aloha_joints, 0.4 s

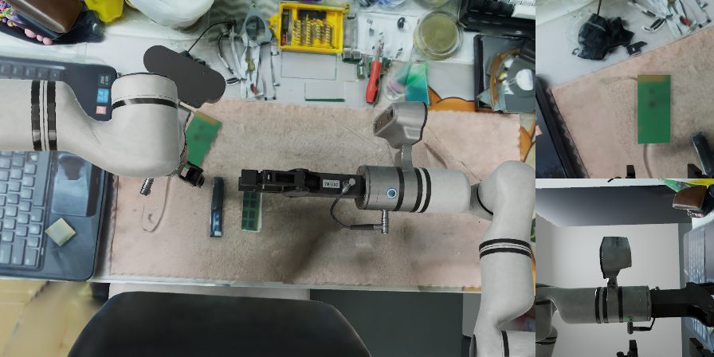R joints 11 111 -87 -61 -67 -98 163, 239 -33 204, 0 100 0, 0 0 -100, 58. L joints -72 -92 148 91 105 76 -241, 267 73 67, 0 0 -100, -39 -92 0, 58. Camera 156 11 862, 13 -10 -99, 4 -99 10
[-1.263, -1.608, 2.576, 1.591, 1.827, 1.330, -4.202, 0.93, 0.188, 1.932, -1.515, -1.071, -1.178, -1.702, 2.842, 0.92]

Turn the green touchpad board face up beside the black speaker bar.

[-1.294, -1.675, 2.568, 1.395, 1.805, 1.303, -4.073, 0.93, 0.188, 1.934, -1.515, -1.071, -1.178, -1.702, 2.842, 0.94]
